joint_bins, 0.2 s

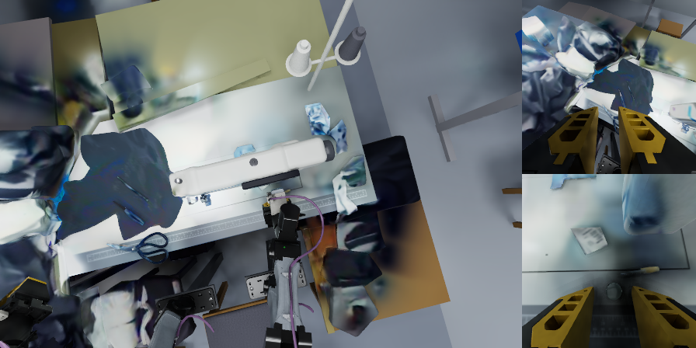R joints -20 74 22 -5 -11 -16, 268 -224 18, 58 -1 -82, -1 -100 0, 44. L joints 42 79 116 -83 12 12, 240 333 401, 64 30 -70, 43 -90 0, 22. Camera 309 -182 952, 8 -2 -100, -24 -97 0

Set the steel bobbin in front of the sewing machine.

128 128 128 128 128 128 121 128 128 128 128 128 128 60
